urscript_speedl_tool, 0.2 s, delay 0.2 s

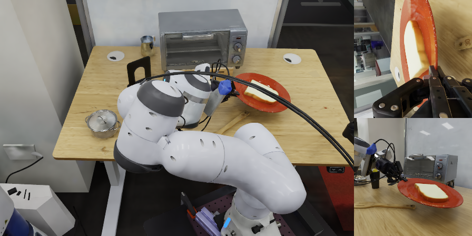R 245 852 924, 83 47 30, -44 88 -16, 4. Camera 969, 0 73 68, 100 0 0

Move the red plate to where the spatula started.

speedl(in_tool([-0.018, -0.040, 0.212, 0.21, 0.51, 0.25]), a=5)
rq_move(254)
